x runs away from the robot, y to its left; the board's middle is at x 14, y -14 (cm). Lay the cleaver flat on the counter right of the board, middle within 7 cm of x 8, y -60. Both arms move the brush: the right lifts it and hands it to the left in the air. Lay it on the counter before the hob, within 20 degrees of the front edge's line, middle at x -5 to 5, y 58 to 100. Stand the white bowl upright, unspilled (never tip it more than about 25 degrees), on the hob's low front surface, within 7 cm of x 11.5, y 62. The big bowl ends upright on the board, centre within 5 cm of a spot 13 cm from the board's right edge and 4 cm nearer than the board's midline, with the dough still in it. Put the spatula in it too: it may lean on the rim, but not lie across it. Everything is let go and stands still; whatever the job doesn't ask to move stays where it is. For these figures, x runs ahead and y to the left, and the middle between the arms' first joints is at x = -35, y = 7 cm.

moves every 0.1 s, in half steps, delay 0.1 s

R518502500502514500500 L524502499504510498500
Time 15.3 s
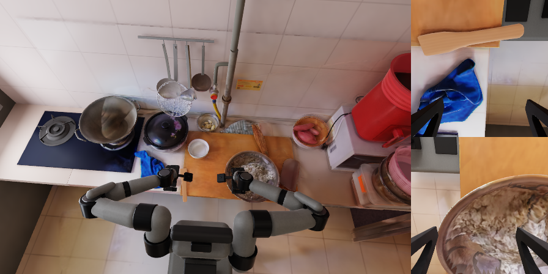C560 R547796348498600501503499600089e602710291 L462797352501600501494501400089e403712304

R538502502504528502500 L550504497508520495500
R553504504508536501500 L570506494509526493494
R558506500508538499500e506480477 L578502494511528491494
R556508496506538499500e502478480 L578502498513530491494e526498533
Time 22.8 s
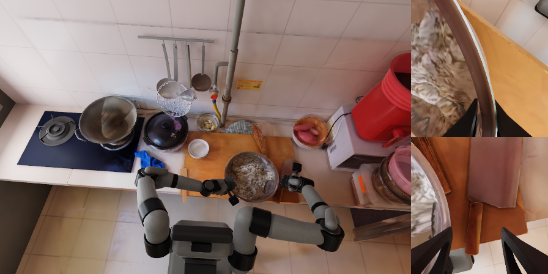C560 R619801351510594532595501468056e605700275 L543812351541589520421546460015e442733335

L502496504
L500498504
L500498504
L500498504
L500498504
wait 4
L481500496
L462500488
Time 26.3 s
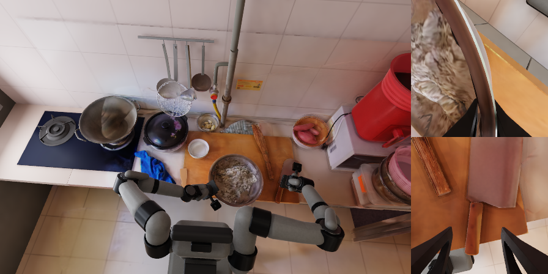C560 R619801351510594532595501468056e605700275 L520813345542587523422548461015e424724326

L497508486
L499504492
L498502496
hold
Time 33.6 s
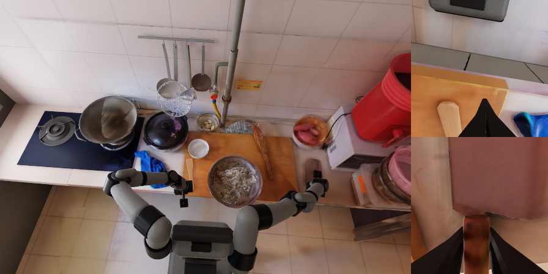C560 R661833350504598521597501475028e595734309 L476825347501600500400501491000e420710321

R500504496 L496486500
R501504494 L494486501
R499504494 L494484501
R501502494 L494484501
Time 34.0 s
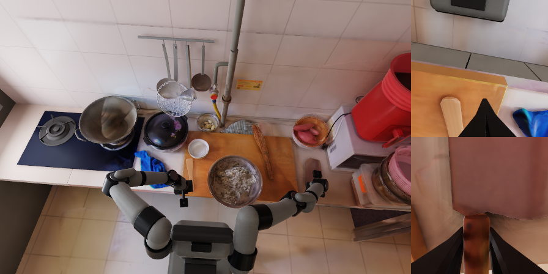C560 R661833350504598521597501476028e595734309 L476823347501600500400501491000e420709321

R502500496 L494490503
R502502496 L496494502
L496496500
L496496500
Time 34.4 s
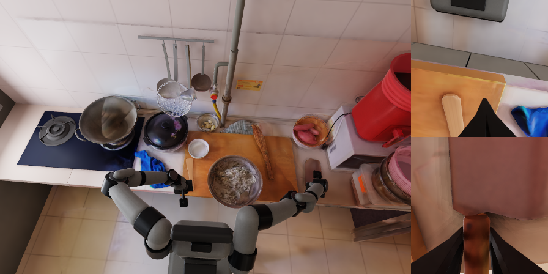C560 R661834349504598520597501476028e595734309 L476822347501600500400501491000e420708320

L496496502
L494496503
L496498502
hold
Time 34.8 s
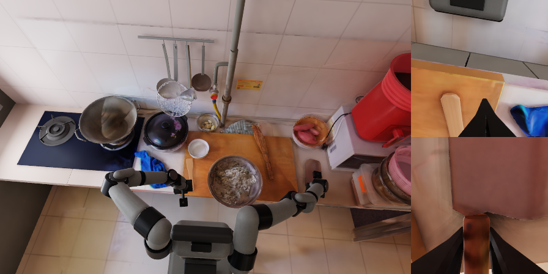C560 R661834349504598520597501476028e595734309 L476822347500600500400500491000e420708320

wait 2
R500500500500500500520 L510492515500498500514
R500500500500500500520 L520484532500498500511
R500500500500500500518 L527480545502498500522
L525482548502498502513
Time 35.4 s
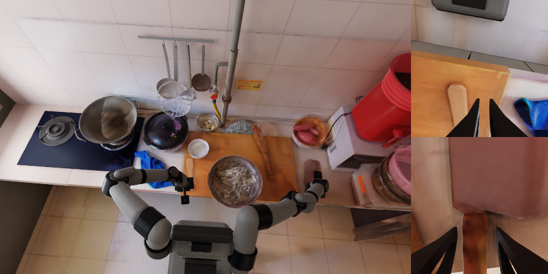C560 R662833349504598520597501475045e595734309 L478820351500600500401500490013e421708321

R496476502 L527482545500498502521
R496450502 L529482547500498500514
R496428517504498500500 L525484542500498500517
R492422523506496497500 L520488534500498502510
